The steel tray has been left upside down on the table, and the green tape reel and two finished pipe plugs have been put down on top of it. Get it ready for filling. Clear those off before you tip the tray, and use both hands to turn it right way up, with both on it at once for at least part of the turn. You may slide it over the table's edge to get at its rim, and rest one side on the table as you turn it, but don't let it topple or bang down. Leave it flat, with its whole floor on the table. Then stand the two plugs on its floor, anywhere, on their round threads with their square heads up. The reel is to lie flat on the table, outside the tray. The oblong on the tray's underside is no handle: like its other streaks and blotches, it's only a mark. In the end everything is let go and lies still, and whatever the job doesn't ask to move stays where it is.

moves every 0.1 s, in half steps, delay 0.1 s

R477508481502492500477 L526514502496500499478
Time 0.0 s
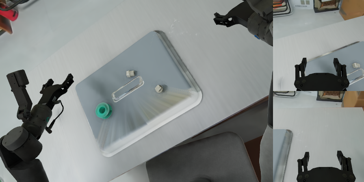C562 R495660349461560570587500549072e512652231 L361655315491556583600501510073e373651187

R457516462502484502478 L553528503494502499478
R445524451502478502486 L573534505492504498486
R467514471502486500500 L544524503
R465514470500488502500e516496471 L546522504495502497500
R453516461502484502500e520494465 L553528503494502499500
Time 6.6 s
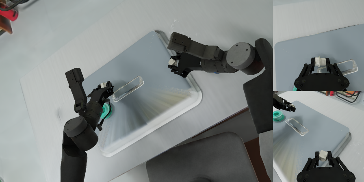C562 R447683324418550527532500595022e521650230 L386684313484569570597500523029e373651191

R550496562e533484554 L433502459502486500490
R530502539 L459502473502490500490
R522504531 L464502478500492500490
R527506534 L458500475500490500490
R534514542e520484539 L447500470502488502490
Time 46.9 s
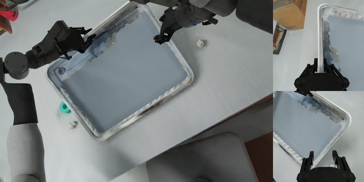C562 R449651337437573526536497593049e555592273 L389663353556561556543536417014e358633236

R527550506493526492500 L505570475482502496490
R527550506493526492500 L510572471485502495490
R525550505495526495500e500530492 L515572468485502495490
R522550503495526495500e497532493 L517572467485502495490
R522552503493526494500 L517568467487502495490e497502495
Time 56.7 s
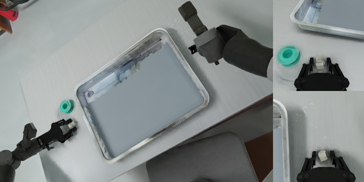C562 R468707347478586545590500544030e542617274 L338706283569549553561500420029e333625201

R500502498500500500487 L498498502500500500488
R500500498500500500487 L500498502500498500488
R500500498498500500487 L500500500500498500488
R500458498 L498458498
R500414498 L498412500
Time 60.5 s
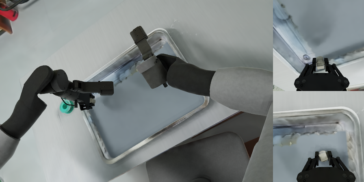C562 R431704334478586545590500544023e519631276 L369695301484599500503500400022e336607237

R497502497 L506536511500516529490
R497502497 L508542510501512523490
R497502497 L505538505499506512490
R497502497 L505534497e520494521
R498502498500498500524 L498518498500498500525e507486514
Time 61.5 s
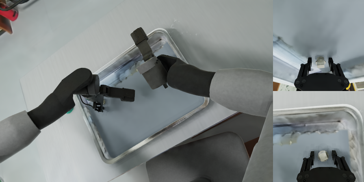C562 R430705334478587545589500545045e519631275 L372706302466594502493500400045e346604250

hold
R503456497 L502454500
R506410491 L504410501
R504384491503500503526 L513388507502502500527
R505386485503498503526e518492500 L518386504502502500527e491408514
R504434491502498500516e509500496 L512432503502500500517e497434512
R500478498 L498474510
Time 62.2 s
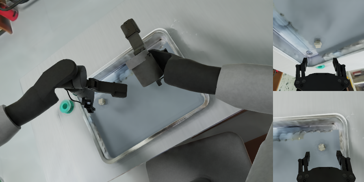C562 R432684331478586545589500545070e523629276 L374685302467594501494499400070e343592251

R501502496
hold
hold
hold
hold
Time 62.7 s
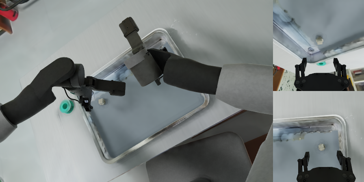C562 R432683330478586545590500545071e523629276 L374684302466594502494500400072e343589252

hold
hold
hold
hold
hold
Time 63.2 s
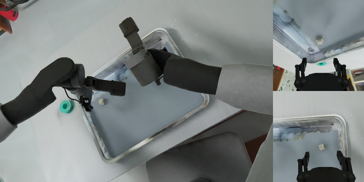C562 R432683330478586545589500545071e523629276 L374684302466594502494500400072e343589252

hold
hold
hold
hold
hold
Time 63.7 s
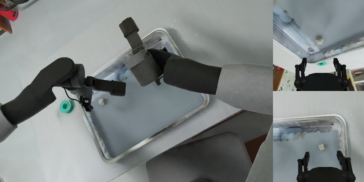C562 R432683330478586545589500545071e523629276 L374684302466594502494500400072e343589252

done
